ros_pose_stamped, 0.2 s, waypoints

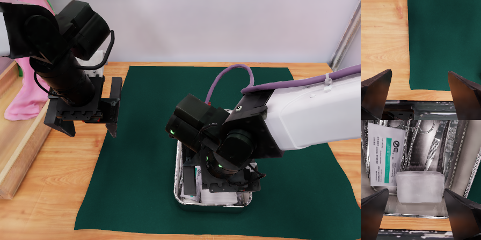R 182 -73 45, 41 2 -91, 7 -100 1, 85. L 265 184 131, 36 1 -93, 1 -100 -1, 86. Camera -69 -10 494, 71 2 -70, 2 -100 -1
right_pose: {position: {x: 0.1823, y: -0.0730, z: 0.0449}, orientation: {x: -0.977, y: -0.033, z: -0.210, w: 0.004}}
right_gripper: {position: 0.0853}
left_pose: {position: {x: 0.2653, y: 0.1843, z: 0.1312}, orientation: {x: -0.983, y: -0.004, z: -0.184, w: 0.004}}
left_gripper: {position: 0.0858}

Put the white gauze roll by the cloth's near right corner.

right_pose: {position: {x: 0.1803, y: -0.0790, z: 0.0367}, orientation: {x: -0.978, y: -0.028, z: -0.206, w: 0.000}}
right_gripper: {position: 0.0856}
left_pose: {position: {x: 0.2652, y: 0.1846, z: 0.1311}, orientation: {x: -0.983, y: -0.004, z: -0.184, w: 0.004}}
